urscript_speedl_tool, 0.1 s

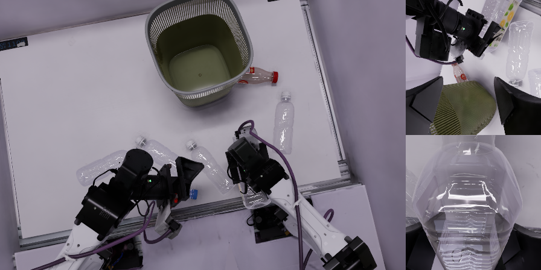R 140 964 -29, -6 98 17, 97 1 26, 72. L -30 756 -37, 86 51 -7, -48 73 -49, 76. Camera 1030, 0 100 9, 100 0 0

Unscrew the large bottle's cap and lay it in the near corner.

speedl(in_tool([0.030, -0.002, -0.095, 0.04, 0.36, -0.55]), a=5) # right
rq_move(86) # right
speedl(in_tool([0.000, 0.000, 0.000, 0.00, 0.00, 0.00]), a=5) # left
rq_move(29) # left
